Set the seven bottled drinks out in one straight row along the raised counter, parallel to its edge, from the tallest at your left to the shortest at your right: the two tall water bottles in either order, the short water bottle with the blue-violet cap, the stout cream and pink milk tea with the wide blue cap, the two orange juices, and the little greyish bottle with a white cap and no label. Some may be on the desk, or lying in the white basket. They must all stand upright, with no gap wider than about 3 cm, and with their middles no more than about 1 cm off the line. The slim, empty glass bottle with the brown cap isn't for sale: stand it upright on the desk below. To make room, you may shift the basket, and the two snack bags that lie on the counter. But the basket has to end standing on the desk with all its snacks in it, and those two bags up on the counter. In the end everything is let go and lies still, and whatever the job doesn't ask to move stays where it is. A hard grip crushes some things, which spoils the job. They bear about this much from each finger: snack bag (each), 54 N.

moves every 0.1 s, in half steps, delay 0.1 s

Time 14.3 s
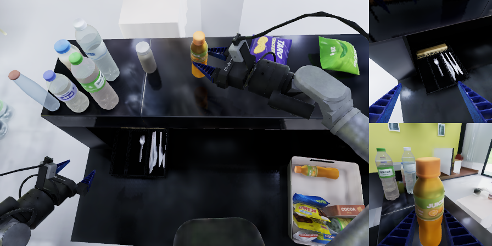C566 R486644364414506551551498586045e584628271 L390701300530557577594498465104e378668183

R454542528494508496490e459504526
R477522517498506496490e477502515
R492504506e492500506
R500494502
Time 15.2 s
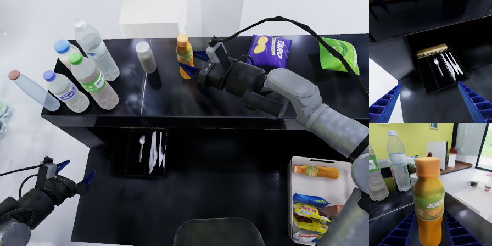C566 R480651368417509554555499584045e577629276 L390701300530557577594498465104e378668183

R498496498
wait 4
R492500506
R481504511
R481512511500500502490
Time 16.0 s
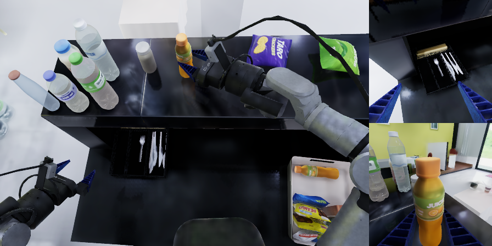C566 R478650369416509554554498584045e576630277 L390701300530557577594498465104e378668183

R487520511
R493520510
R496516506
R498512504
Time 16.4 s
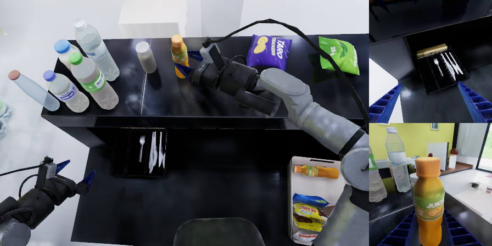C566 R475653370416508554554499584045e574632279 L390701300530557577594498465104e378668183

R502514504
R502510502
R502508502
R500506500
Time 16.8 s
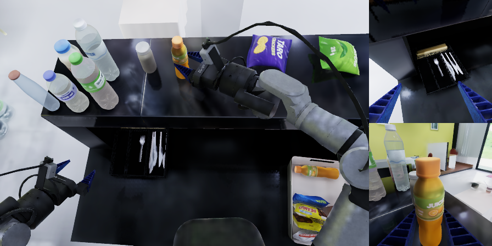C566 R476655371416508554554499584045e575633279 L390701300530557577594498465104e378668183

R500506500
R500504500498500502514
R500504500498500502510
R500506500500500500506
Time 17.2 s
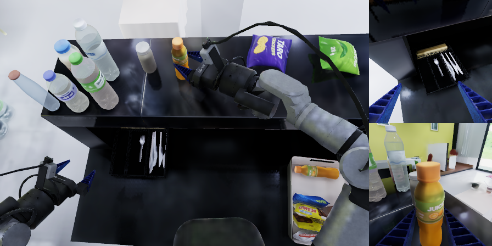C566 R475653370416507554554500584055e575634279 L390701300530557577594498465104e378668183

R504518502
R502514502
R500510500
R508502494
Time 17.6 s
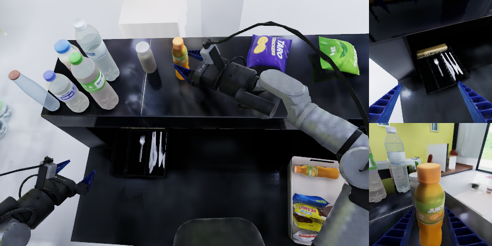C566 R476654371416507554554499584054e575634279 L390701300530557577594498465104e378668183

R517494489
R521486489
R519486487
R519484487
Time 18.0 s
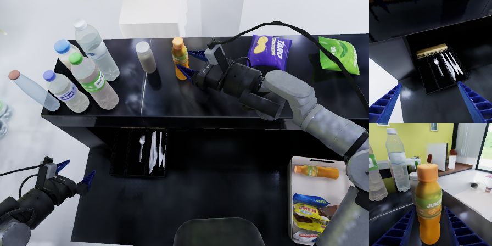C566 R479653368416508554554500584054e578632277 L390701300530557577594498465104e378668183

R521484489
R521484489
R521486491
R518484493
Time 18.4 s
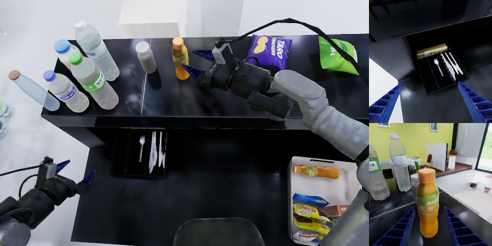C566 R484649367416507554554500584054e581629274 L390701300530557577594498465104e378668183

R520484493
R512490495
R504498498
hold
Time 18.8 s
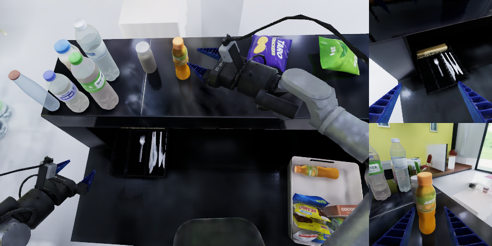C566 R487647366416507554554500584054e583627272 L390701300530557577594498465104e378668183

hold
R496500492500498500500e500498498
R491500475502490496500e502492494
R489502449505482488500e507484486
R490508427505476484500e511478479
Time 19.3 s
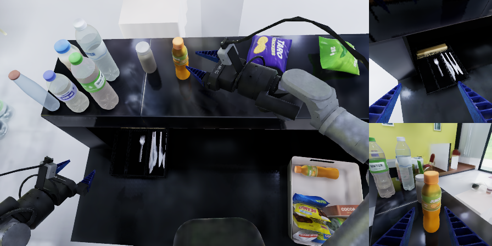C566 R485648360413510548548496587054e583626270 L390701300530557577594498465104e378668183

R491518405505468480500e514474473
R502538390502464472500e516472467
R519554377498464466500e518470461
R537568368494464462500e520470457
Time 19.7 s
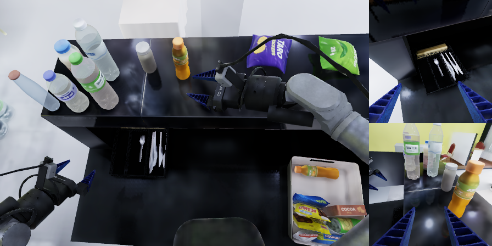C566 R486656337407528525523488597054e587620264 L390701300530557577594498465104e378668183

R557582365488464457500e522474455
R579590370487468453500e522480457
R599590375485472451500e524484455
R611586384481476451500e524488457
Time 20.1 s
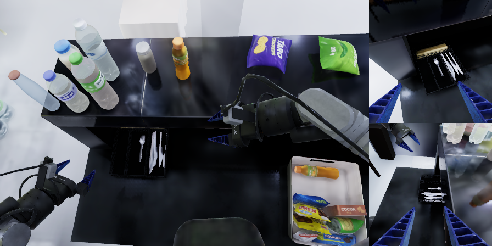C566 R503675309420560499495495600054e591616255 L390701300530557577594498465104e378668183

R616578396483482451500e522492461
R615564410484488455500e522496463
R606550424486490461500e520498469
R589540443488494467500e515500477
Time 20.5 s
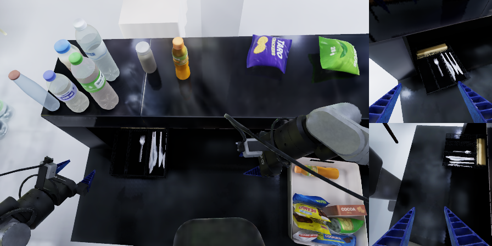C566 R528690290446582483486511598054e595615247 L390701300530557577594498465104e378668183

R566526460491496475500e511502485
R537514476497498486500e507502490
R513504491e502500496
R502500496
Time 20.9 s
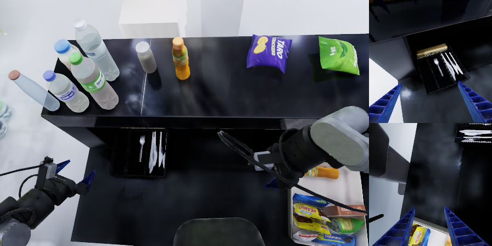C566 R537693284456588479486516598054e597615244 L390701300530557577594498465104e378668183

hold
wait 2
R506506502e498500502
R518520509500504494500e500502504
R531536520503510486500e500504506
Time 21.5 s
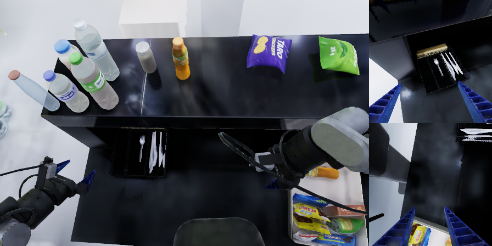C566 R539695285458588480488517598054e598615245 L390701300530557577594498465104e378668183

R547552527505514480500e502506508
R560566529505516476500e503510510
R572576530505518474500e503512512
R580580530509518474500e505514510
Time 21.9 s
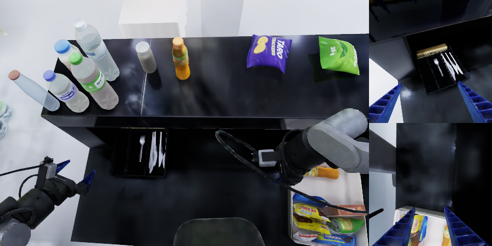C566 R551708292472595489502513599054e598617246 L390701300530557577594498465104e378668183

R588582531512518473500e505514510
R591582527512516473500e505516512
R589578523511514475500e507518512
R581574516513510477500e507518510
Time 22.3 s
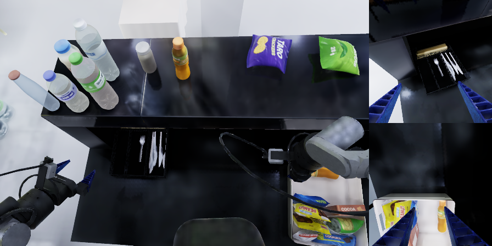C566 R571725299492600501516500599054e599620249 L390701300530557577594498465104e378668183

R573570512513506479500e507518510
R564566505513504483500e508518508
R554560503513502489500e508518506
R542554496510498493500e508516506
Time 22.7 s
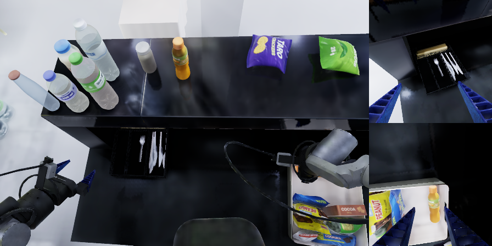C566 R586738302506599513519486597054e601624250 L390701300530557577594498465104e378668183

R532548494508496494500e506516506
R521544489506496496500e506516506
R513538489504496498500e506514504
R507530486502496502500e504510502
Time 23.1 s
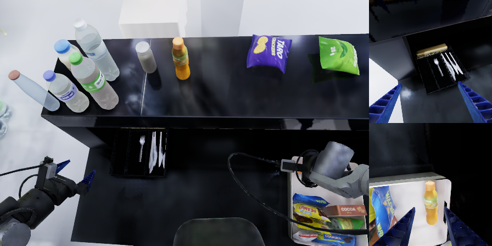C566 R591747301509598519515480597054e602626251 L390701300530557577594498465104e378668183

R503520490502496502500e504506500
R502512492e502504500
R498506496e500502500
hold
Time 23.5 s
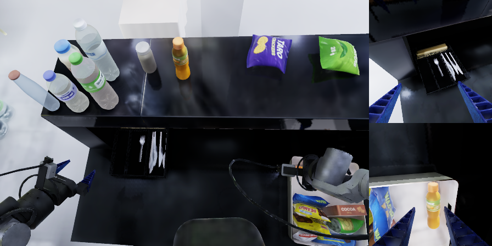C566 R592750300508598520514479597054e602628252 L390701300530557577594498465104e378668183

hold
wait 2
R498512504
R500524506
R504516504
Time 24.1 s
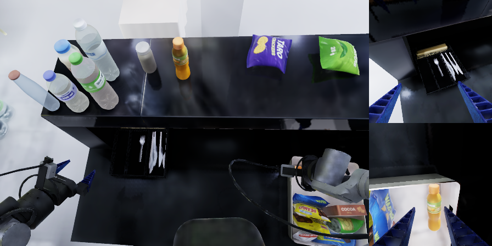C566 R591752300507598520514480597054e602628254 L390701300530557577594498465104e378668183

R506516504
R504522508
R504528506
R504528508
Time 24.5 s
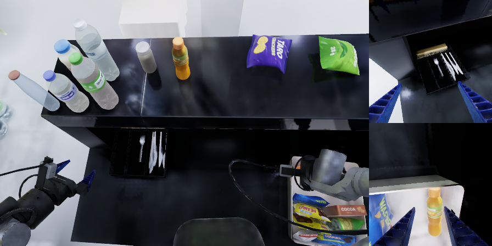C566 R591757301507598520514480597054e600630257 L390701300530557577594498465104e378668183

R504516504
R504514506
R504522508
R504516506
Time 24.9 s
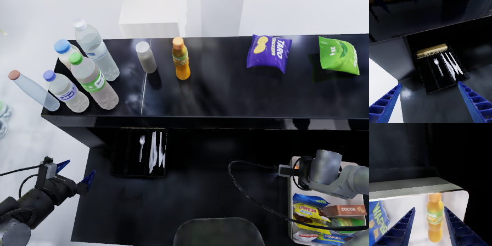C566 R592761302507598520514480597054e599633261 L390701300530557577594498465104e378668183

R504516504
R502524508
R504516504
R504516506
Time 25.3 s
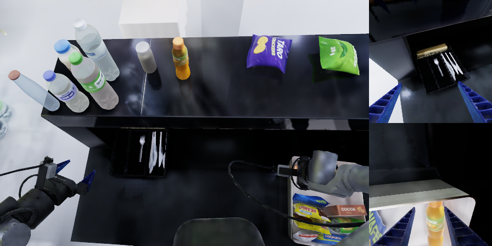C566 R592765303507598519514480597054e598636264 L390701300530557577594498465104e378668183

R504522508
R504526508
R504528508
R502516506
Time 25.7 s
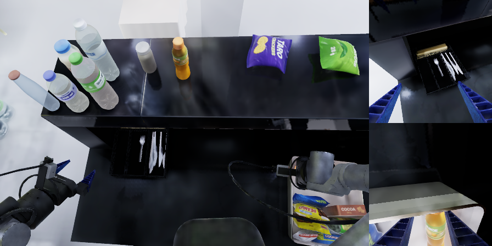C566 R592770304507598520514480597054e597639266 L390701300530557577594498465104e378668183

R502508500
R500510496
R501506486496500500500
R501502476490502501500
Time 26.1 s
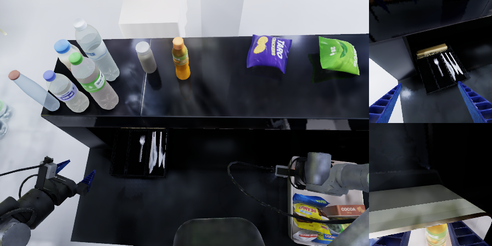C566 R592771304507598519513480597055e596640268 L390701300530557577594498465104e378668183

R504502470486502501500
R506500472486500499500
R513500479488498497500
R519500485490498497500
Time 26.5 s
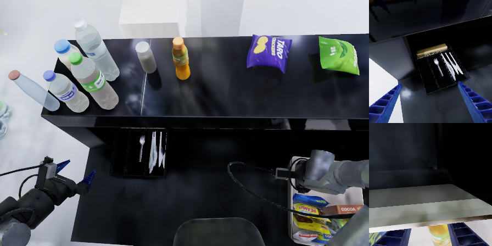C566 R592772298506599509513490599055e593639269 L390701300530557577594498465104e378668183

R528498498496498496500
R534498506500496496500
R532498510
R529500512502498498500
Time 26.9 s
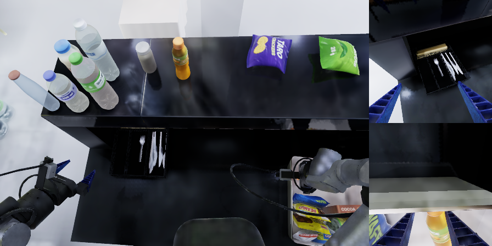C566 R597771298507599508510492599055e593638269 L390701300530557577594498465104e378668183

R520500507
R520500501
R524500501500498498500
R524500501
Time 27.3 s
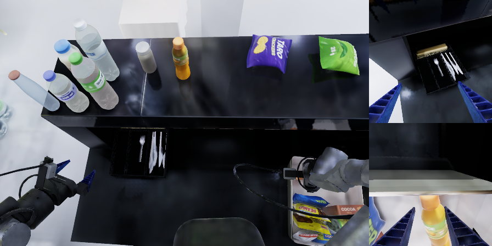C566 R600771299507599509508491599055e594639269 L390701300530557577594498465104e378668183

R522500499
R520500497
R520500497
R520502495
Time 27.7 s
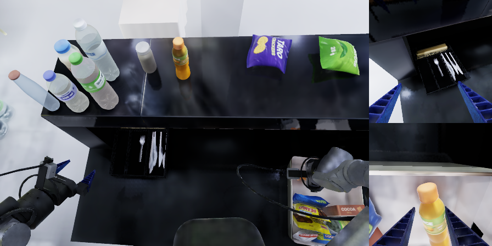C566 R603771299508599509508490599055e595639268 L390701300530557577594498465104e378668183

R520502495
R518500495
R518500495
R516500495498500498500
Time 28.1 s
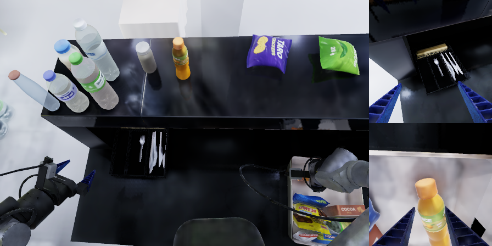C566 R605771299507599509508490599055e596639267 L390701300530557577594498465104e378668183

R516502495
R516502495
R512500495
R512500495
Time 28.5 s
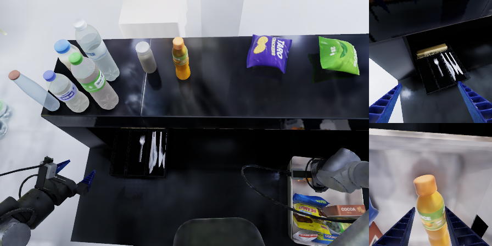C566 R607771299508599509508491599055e597640266 L390701300530557577594498465104e378668183

R512500495
R514500497
R514500497
R514500495
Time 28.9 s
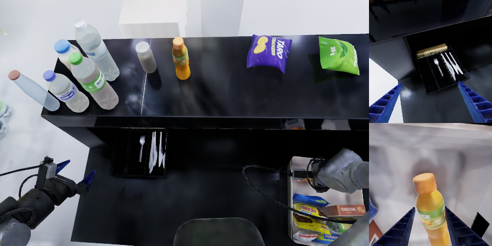C566 R608771299508599509508491599055e598640265 L390701300530557577594498465104e378668183

R512500495
R514500495
R514502495500500498500
R514502495
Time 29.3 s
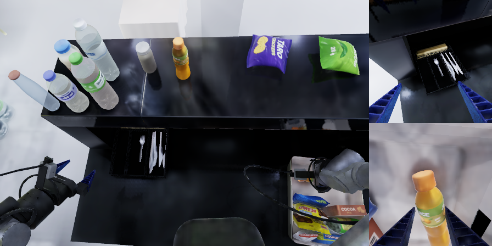C566 R610771299508599509507490599055e598640265 L390701300530557577594498465104e378668183

R510500495
R508500494
R508500494
R508500496
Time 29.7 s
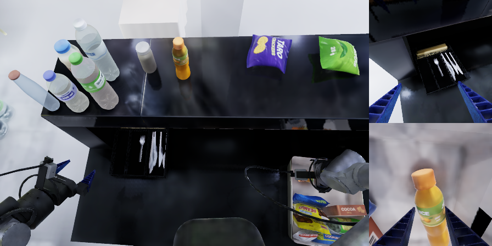C566 R610771299508599509507490599055e599640265 L390701300530557577594498465104e378668183

R508500496
R506500496
R504502496
R502502496
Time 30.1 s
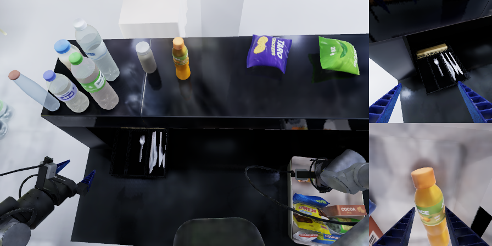C566 R610771298508599509507490599055e599640264 L390701300530557577594498465104e378668183

hold
hold
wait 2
R506504502500484500500
R512506505502470502500
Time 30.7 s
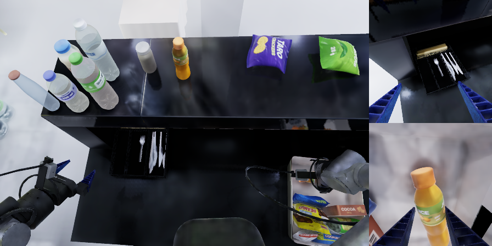C566 R611772298508599509502491600055e599640264 L390701300530557577594498465104e378668183

R508504504504484502477
R502502504502498500477
R500502500500500500488
R498502500500500500488
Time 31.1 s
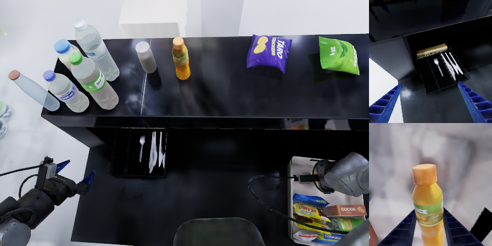C566 R612772299507599511495490599045e601641263 L390701300530557577594498465104e378668183

R498492500500500500488
R500484500
R498476502
R493468510
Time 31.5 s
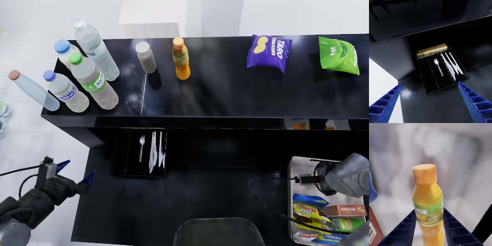C566 R613770296508599509496491600045e601639261 L390701300530557577594498465104e378668183

R493476510
R494478508
R494472506
R493478510
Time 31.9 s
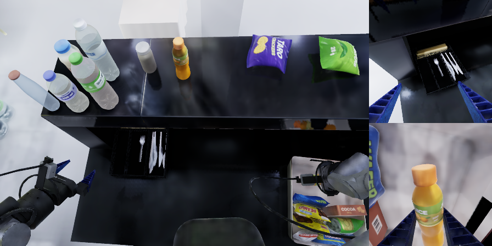C566 R613766295507599509496491600045e603636257 L390701300530557577594498465104e378668183

R493478510
R494470506
R496476508
R493478510
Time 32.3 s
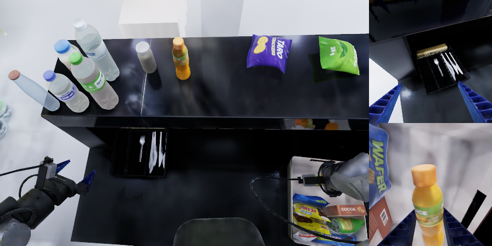C566 R613762294507599509496491600045e605634253 L390701300530557577594498465104e378668183

R494472508
R496476508
R493488514
R495494514
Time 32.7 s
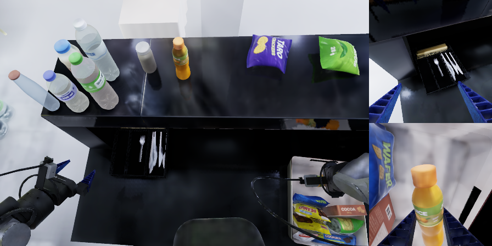C566 R613759293507599509496491600045e606633250 L390701300530557577594498465104e378668183

R495494514
R495494514
R495494514
R495496510
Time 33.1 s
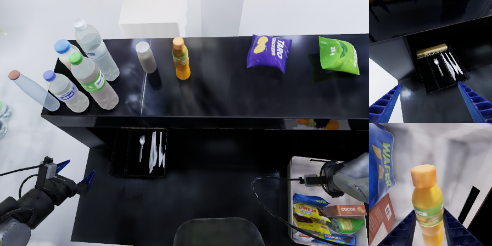C566 R612758294507599510495491599045e606633249 L390701300530557577594498465104e378668183

R498498508
R498498506
hold
hold
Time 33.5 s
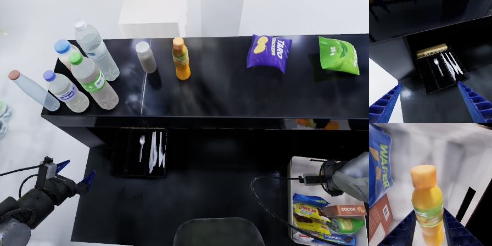C566 R612758295507599510495490599045e606633249 L390701300530557577594498465104e378668183

hold
hold
hold
hold
